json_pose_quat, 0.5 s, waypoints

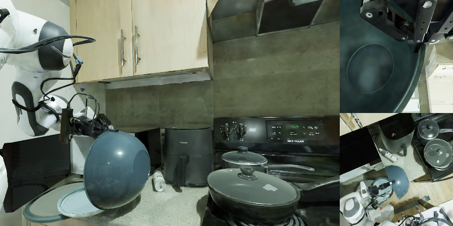R 516 152 302, 4 -99 -14, -1 -14 99, 6. Camera 0 -291 359, 93 38 2, 38 -93 -3
{"arm": {"position": [0.516, 0.152, 0.302], "rotation": [0.654, 0.756, 0.011, 0.017], "gripper": 0.006}}

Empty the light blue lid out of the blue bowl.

{"arm": {"position": [0.510, 0.032, 0.287], "rotation": [0.510, 0.860, 0.012, 0.020], "gripper": 0.000}}
